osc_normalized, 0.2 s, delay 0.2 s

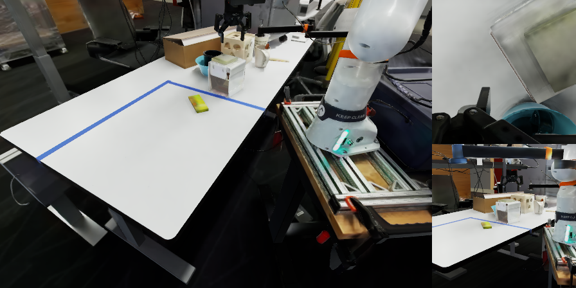R 415 287 201, 0 -1 -100, -29 96 -1, 88. Camera -529 407 466, 75 -5 -66, -5 -100 1

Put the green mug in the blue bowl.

done
